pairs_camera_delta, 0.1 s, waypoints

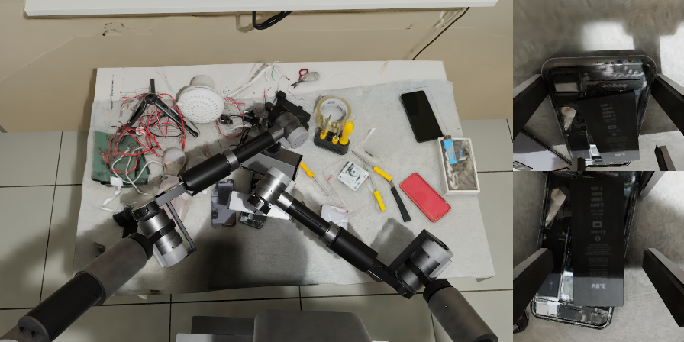R 14 93 1256, 3 8 100, 98 17 -4, 58. L 22 40 1297, -9 56 82, 93 35 -14, 67. Camera 1228, 2 -38 -92

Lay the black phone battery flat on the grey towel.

R: position x=+0 y=+0 z=+3 rotation rx=-0.3 ry=+0.0 rz=-0.1 grip=-1 | L: rotation rx=-0.1 ry=+0.0 rz=-0.1 grip=-42
